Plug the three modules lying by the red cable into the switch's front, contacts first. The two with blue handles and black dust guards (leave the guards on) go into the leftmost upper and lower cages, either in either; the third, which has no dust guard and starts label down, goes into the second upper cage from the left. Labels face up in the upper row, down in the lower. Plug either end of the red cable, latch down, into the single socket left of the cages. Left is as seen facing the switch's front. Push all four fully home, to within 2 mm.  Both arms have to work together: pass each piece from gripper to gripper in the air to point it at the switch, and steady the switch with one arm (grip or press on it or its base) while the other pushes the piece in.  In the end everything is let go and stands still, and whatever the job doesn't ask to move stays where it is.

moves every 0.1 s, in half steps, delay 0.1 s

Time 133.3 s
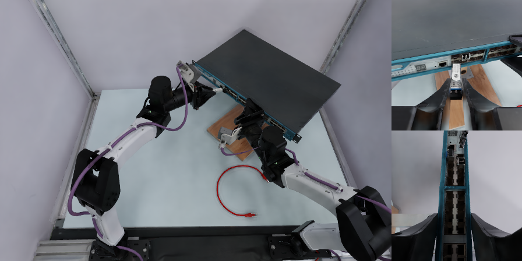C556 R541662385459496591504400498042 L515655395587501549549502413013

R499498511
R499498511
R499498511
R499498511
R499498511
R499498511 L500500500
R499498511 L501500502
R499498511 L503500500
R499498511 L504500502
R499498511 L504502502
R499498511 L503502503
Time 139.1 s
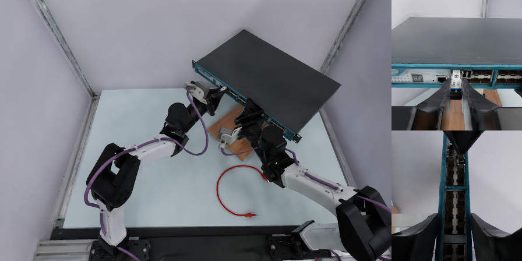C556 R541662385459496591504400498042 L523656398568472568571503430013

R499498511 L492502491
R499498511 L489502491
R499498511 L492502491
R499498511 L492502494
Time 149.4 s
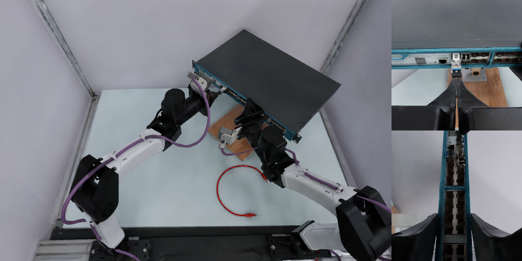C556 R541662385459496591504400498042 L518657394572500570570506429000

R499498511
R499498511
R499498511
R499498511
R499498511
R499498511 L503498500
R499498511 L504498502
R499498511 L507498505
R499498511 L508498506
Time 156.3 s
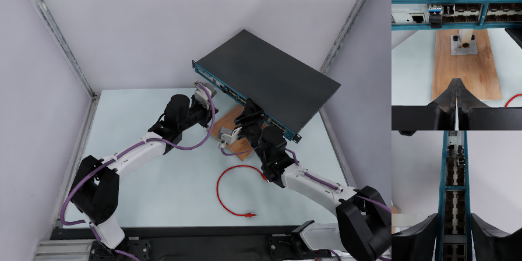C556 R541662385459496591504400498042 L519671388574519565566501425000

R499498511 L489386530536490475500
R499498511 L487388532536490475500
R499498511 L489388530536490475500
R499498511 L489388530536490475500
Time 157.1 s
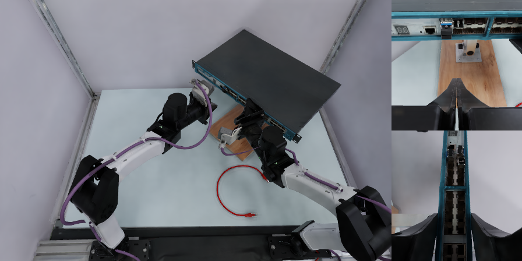C556 R541662385459496591504400498042 L517666391573512568568503427000

R499498511 L501426507521498485500
R499498511 L501438504518500487500
R499498511 L500452500514500491500
R499498511 L499470498509500495500
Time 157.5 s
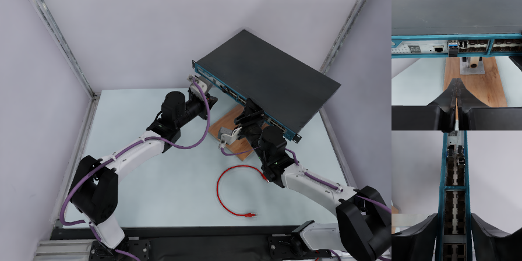C556 R541662385459496591504400498042 L518659392572502569569505428000

R499498511 L500488497
R499498511
R499498511 L503510500
R499498511 L503512500
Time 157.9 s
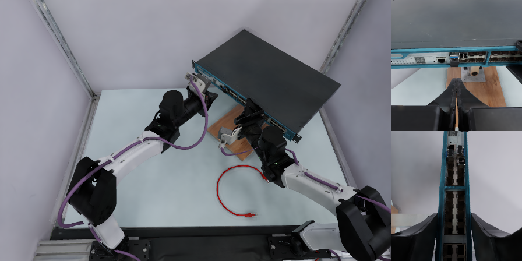C556 R541662385459496591504400498042 L517656392572499569569506428000

R499498511 L503512500
R499498511 L503510500
R499498511 L503510500
R499498511 L503512500
R499498511 L502512499
R499498511 L502514499
R499498511 L502512499
R499498511 L500512500
R499498511 L500510500
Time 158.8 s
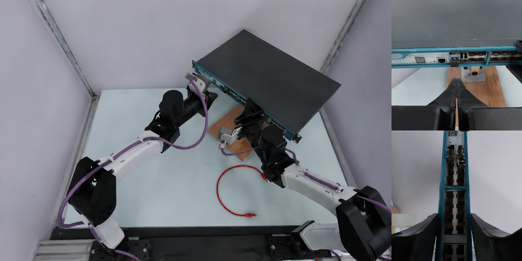C556 R541662385459496591504400498042 L517656392572500569569506428000

R499498511 L501508502
R499498511 L501506502
R499498511 L501506502
R499498511 L501504502
R499498511 L508504509
R499498511 L513504515
R499498511 L515502521
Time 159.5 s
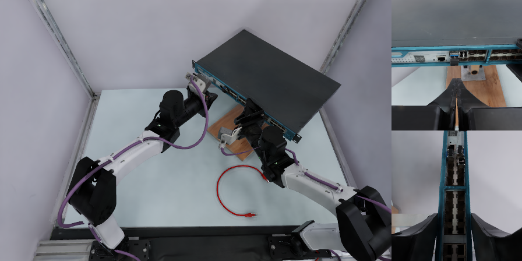C556 R541662385459496591504400498042 L518656393572500569569506428000

R499498511 L513504518
R499498511 L510506515
R499498511 L510504515
R499498511 L513502518
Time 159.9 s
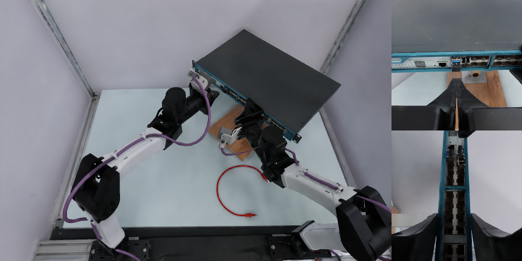C556 R541662385459496591504400498042 L519656395572500569569506428000

R499498511 L512504521500498500500
R499498511 L511508517
R499498511 L508508512
R499498511 L505506506
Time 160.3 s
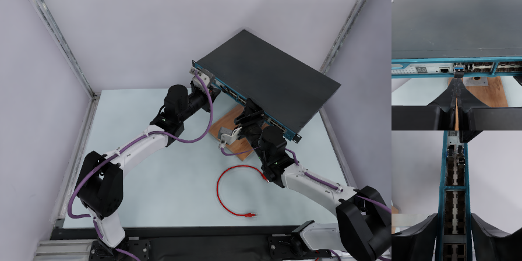C556 R541662385459496591504400498042 L520656397572500570570506429000

R499498511 L505502503
R499498511 L504502502
R499498511 L504502502
R499498511 L504502502
R499498511 L504502502
R499498511 L503502500
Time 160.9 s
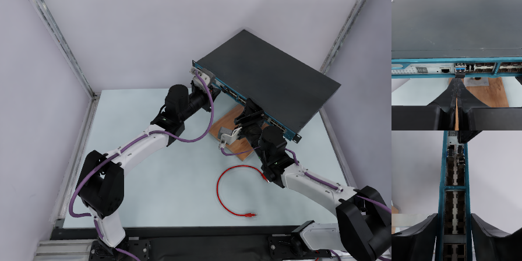C556 R541662385459496591504400498042 L520656398571500570570506429000

R499498511
R499498511
R499498511
R499498511
R499498511
R499498511
R499498511 L501498502
R499498511 L505498503
R499498511 L505498503
R499498511 L504500502
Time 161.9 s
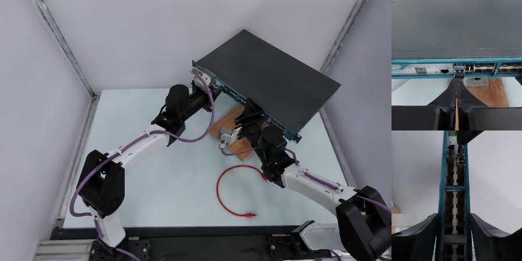C556 R541662385459496591504400498042 L521656398571500570570506429000

R499498511
R499498511 L500504503
R499498511 L500504503
R499498511
R499498511
R499498511
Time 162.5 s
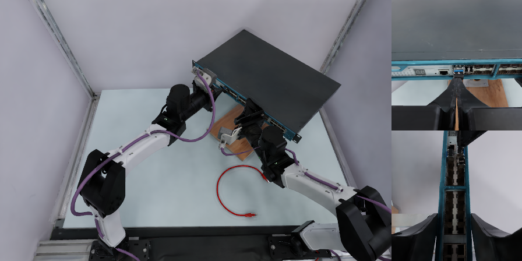C556 R541662385459496591504400498042 L521657398572500570570506429000

R499498511
R499498511
R499498511
R499498511
R499498511
R499498511 L501500502
R499498511 L503500503
R499498511 L507498505
R499498511 L511498507
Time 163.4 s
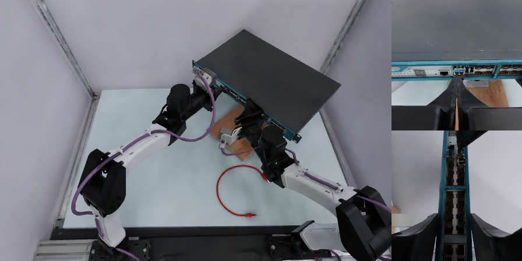C556 R541662385459496591504400498042 L522656399571500570570506429000

R499498511 L514498507
R499498511 L515500506
R499498511 L513502502
R499498511 L511504501
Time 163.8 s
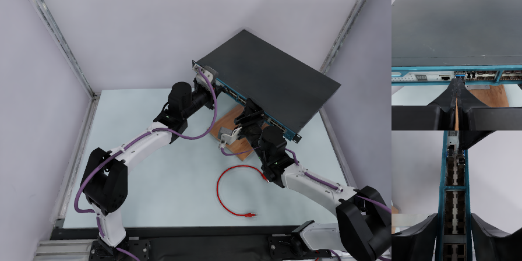C556 R541662385459496591504400498042 L523656400571500570570506429000

R499498511 L509502498
R499498511 L509502498
R499498511 L505500496
R499498511 L505498496
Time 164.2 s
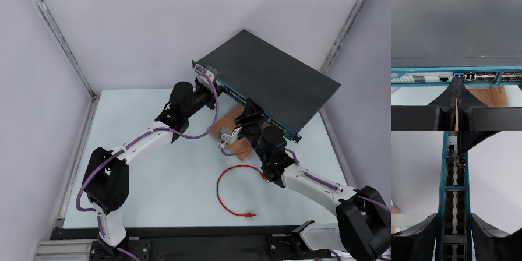C556 R541662385459496591504400498042 L523656401571501570570506429000

R499498511 L505498496
R499498511 L503498497
R499498511 L503498497
R499498511 L503498497
R499498511 L503498497
R499498511
R499498511
R499498511502500499528 L498498494
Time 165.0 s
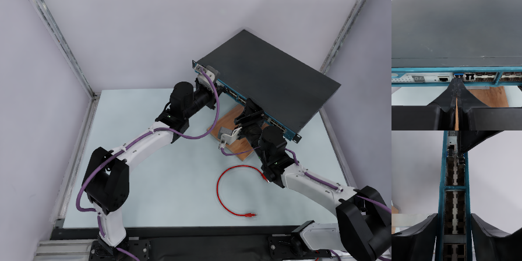C556 R541662385459496591504400498042 L524656400571501571570506429000

R499498511502498499528 L492498491
R485498497500500500524 L482500481
R471490478 L473500471
R461496457498500501500 L465500462500500500530
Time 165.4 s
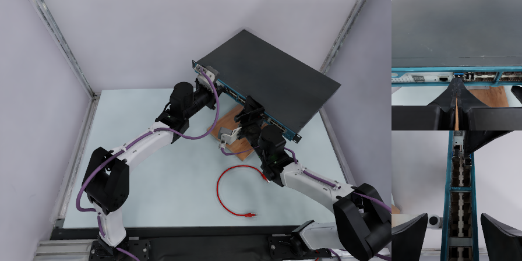C556 R540664386458498591502400499070 L523657400571501571570505429000

R455506444493500498500 L458486457503502500530
R488540439475498489464 L460480450508508501526
R519574439459496482464 L462486446512514505500
R548614433441490479473 L475510440518526511500
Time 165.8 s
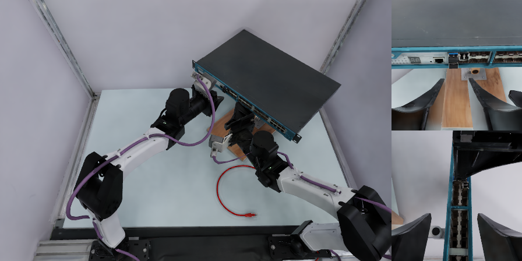C556 R533664378453502588500400502035 L520659393573503569568506427029

R554648425424484478500 L486528441521534519500
R547668407410476484500 L495542441527542522500
R533672388402470489500 L501548442532548525500
R527674365395468494500 L499544438536552524500
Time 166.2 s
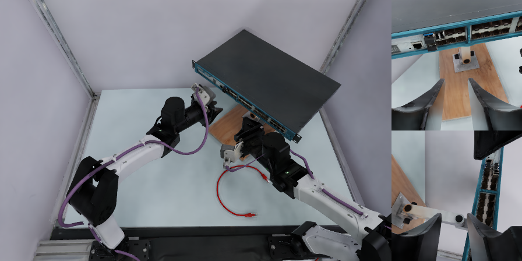C556 R541676370447530580491405530034 L520667385583506555554518418029

R527674349390472497500 L497542437542554522500
R537672340387480496500 L494542437542552519500
R548666334387488493500 L491546437541552518500
R556652324390496494500 L490544438539548515500
